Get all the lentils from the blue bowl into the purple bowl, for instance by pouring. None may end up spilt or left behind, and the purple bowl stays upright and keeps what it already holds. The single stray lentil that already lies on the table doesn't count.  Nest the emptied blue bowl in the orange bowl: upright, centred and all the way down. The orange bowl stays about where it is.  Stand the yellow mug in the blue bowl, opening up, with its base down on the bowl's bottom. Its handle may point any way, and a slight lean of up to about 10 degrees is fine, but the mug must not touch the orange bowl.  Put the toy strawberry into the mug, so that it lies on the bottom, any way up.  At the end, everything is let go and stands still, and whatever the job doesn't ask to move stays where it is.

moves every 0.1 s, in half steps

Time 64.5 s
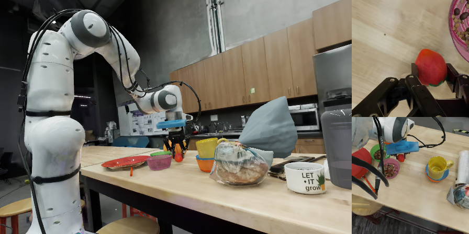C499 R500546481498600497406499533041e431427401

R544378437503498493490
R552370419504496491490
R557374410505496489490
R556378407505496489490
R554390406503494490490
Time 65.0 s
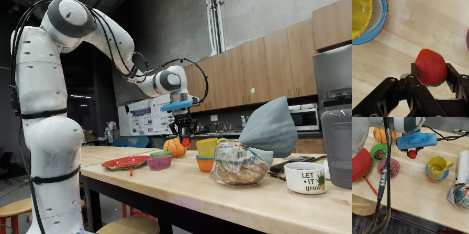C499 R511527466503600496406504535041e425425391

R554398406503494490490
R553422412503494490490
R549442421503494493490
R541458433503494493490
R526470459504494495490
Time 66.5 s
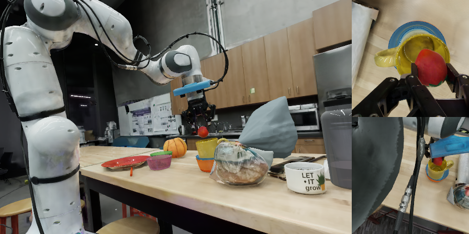C499 R526517440507600494407509535041e421424384

R508490497507492495490
R506488501507492495490
R505488504508494493490
R504488506508494493490
R503488508508494493490
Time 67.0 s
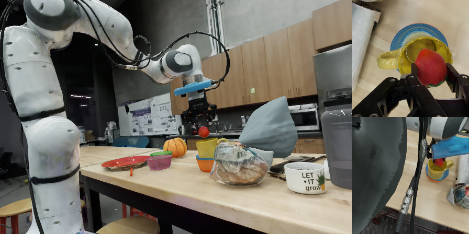C499 R527517439507600494406509534041e421424384

R503488508508494493490
R501488507507494495490
R497490505504496495490
R496494505
R495498506
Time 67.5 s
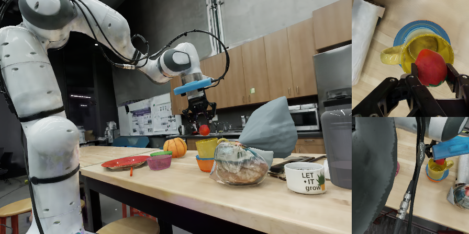C499 R528516439510599496406511532041e419424382

R497502505
R500504504
R501504503
hold
hold
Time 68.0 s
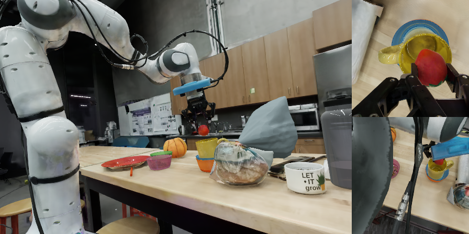C499 R527516439510599497406511532041e419424382

hold
hold
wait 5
R504498502
R504496502
R504496502
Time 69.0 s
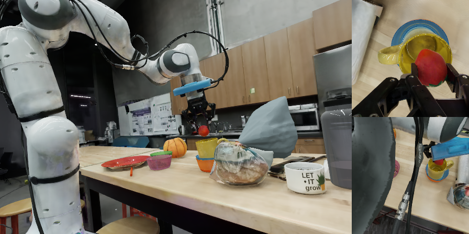C499 R527516440510599497406511532041e419424383

R502496501
hold
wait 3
R501514498
R504526497
R506548496
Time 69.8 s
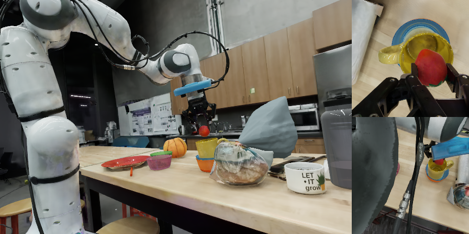C499 R528517440510599497406511532041e420424383

R508560497
R507564495
R503548495
R501540494
R501532494
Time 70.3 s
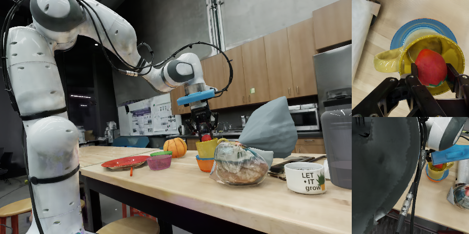C499 R529526440509599496406510532041e424424386

R499528493
R499526493
R499526493
R499526493
R498526495
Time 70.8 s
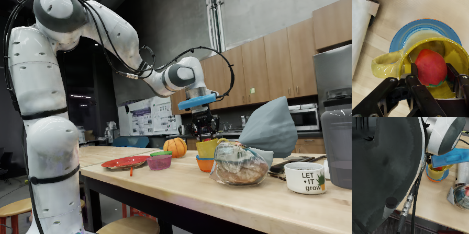C499 R530530440509599496406510532041e425424387

R498524495
R496518494
R496512494
R496508494
R495504496
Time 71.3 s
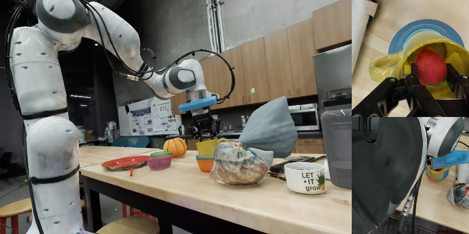C499 R530532440509599496406510532041e426425387

R495504496
R495504496
R495500496
R495498497
R496494500
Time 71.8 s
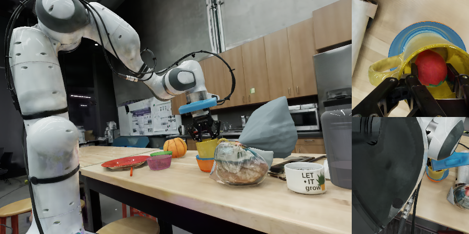C499 R530533439510599496406510532041e426425387

R496494500
R495496502
R495498502
hold
hold
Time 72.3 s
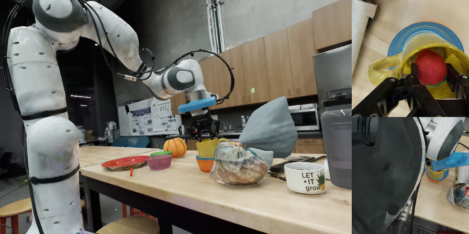C499 R529533439510599497406511532041e425424386

hold
hold
hold
R503500499500502500514
hold
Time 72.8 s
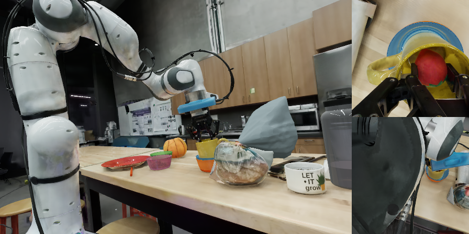C499 R529533439510599497406511532044e425424386

hold
R502500501500500500496
hold
hold
hold
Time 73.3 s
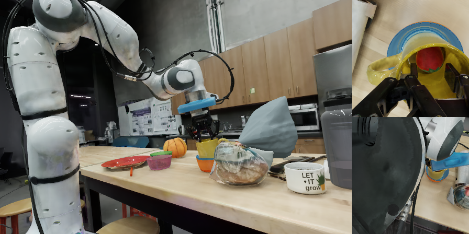C499 R529533439510599497406511532042e425424386

hold
hold
R500500500
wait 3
R500486500
R497474501
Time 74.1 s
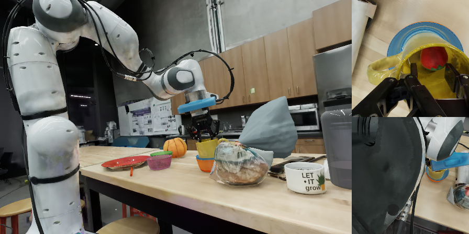C499 R529532439510599497406511532042e425424386

R495446502
R488422501
R483400498
R479386499
R477380498
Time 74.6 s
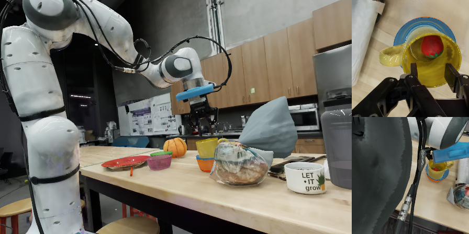C499 R529519440512599498406512532042e421424383

R477376498
R481412498496500503540
R485448499496500503540
R487480498496500505540
R490498497496502505533
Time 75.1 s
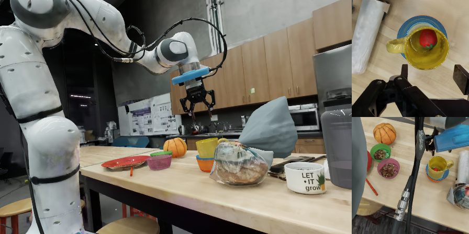C499 R528505440512599499406512532068e416424380

R490500497496502505524
R492500498496502505515
R494500499496502505505
hold
hold
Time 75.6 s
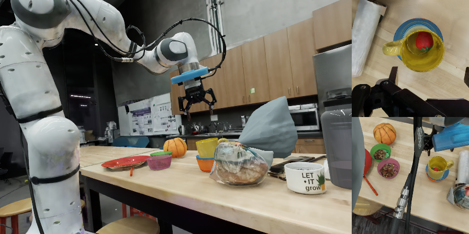C499 R526505440510599497406510532087e417424380

R504500500
R505500498
R504500497
R502500496
hold
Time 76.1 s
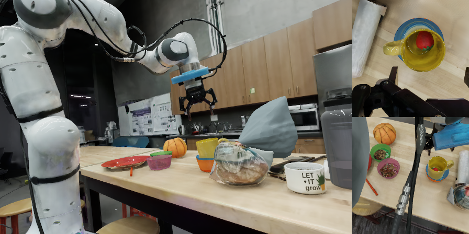C499 R527505440510599497406510532087e417424381

hold
hold
hold
hold
hold
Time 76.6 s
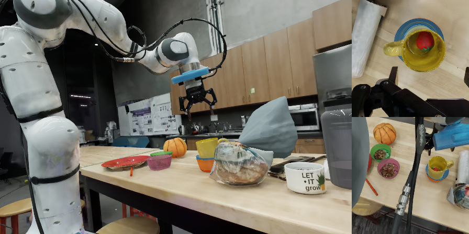C499 R527505440510599497406510532087e417424381

hold
hold
hold
hold
hold
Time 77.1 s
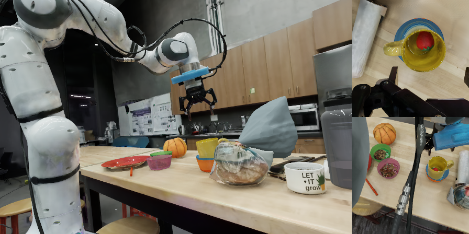C499 R527505440510599497406510532087e417424381

hold
hold
hold
hold
hold
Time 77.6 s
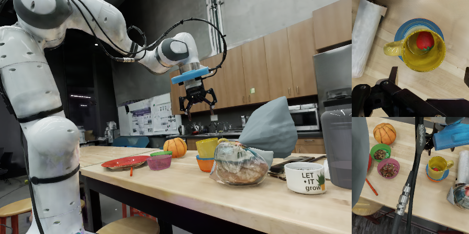C499 R527505440510599497406510532087e417424381

done
